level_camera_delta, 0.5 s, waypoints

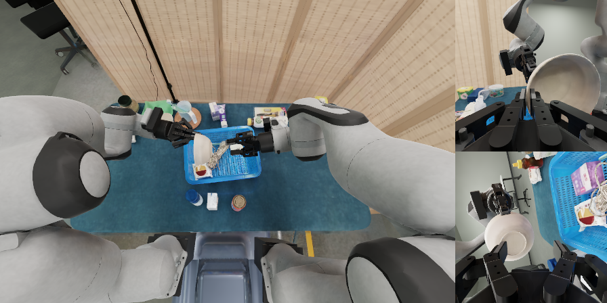R 18 610 268, -96 28 -4, 28 94 -17, 65. L -114 595 309, 98 3 -19, -19 -2 -98, 6. Camera 871, 1 92 38, 100 -1 0

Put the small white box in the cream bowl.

R515527545524490427501 L475518512500501569494
